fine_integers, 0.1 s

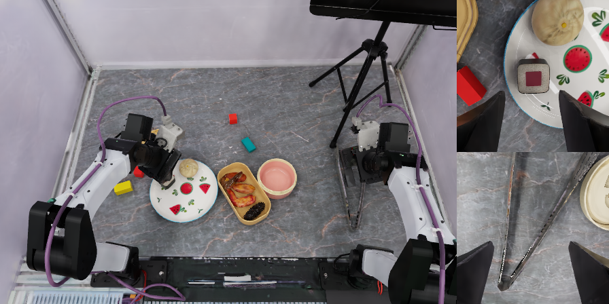R 254 -330 99, 50 5 -87, 22 -97 7, 84. L 275 232 82, 37 -28 -88, -60 -80 0, 56. Camera -169 7 969, 49 3 -87, 1 -100 -3
25384,-33033,9871,30055,3623,8094,8400,27491,23169,8196,27627,-9191,6827,5632

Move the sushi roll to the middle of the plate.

25398,-33027,9882,30052,3628,8102,8400,27711,22951,7549,27547,-9315,6916,5660
